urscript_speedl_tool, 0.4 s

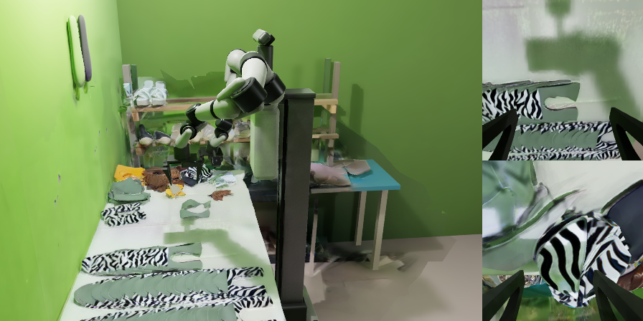R -160 741 1951, -22 94 24, -93 -13 -34, 65. L -202 593 1415, 3 100 0, 99 -3 11, 89. Base. Camera 818, 0 34 94, 100 0 0

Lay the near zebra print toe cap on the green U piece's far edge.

speedl(in_tool([-0.011, -0.007, 0.027, 0.01, 0.00, 0.04]), a=5) # right
rq_move(55) # right
speedl(in_tool([0.000, 0.000, 0.000, 0.00, 0.00, 0.00]), a=5) # left
rq_move(2) # left
set_base([0.000, 0.000, 0.000])
